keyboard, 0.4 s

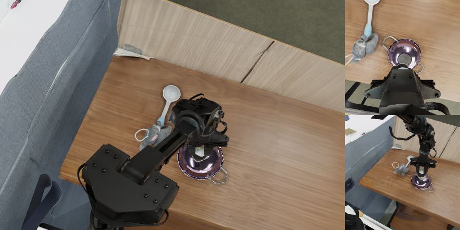R 54 813 315, -1 100 -3, 100 1 -8, 20. Camera 894, 0 90 43, 100 0 0

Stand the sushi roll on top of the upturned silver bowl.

> x20
